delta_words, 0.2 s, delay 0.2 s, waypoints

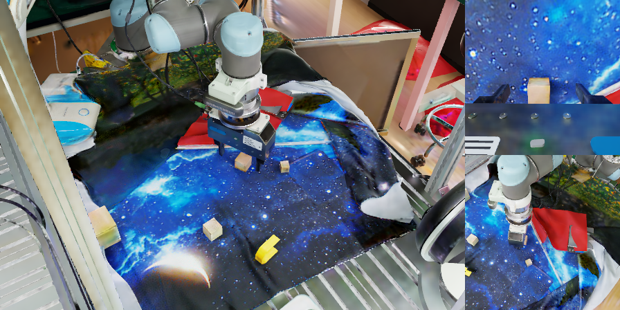R 17 898 779, 0 100 0, -87 0 50, 88. Camera 930, 0 75 66, 100 0 0

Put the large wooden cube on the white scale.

R left 110 up 40 near 70 tipnear 5 cw 7 tipleft 4
